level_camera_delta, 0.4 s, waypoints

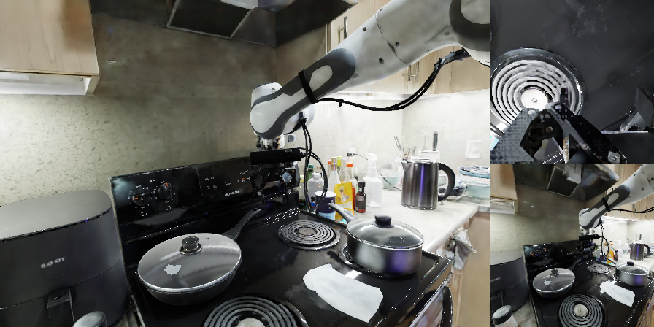R 79 242 725, 6 99 11, -100 5 6, 67. Camera 409, -1 17 99, 100 6 0

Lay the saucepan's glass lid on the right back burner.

R618494441494435499501
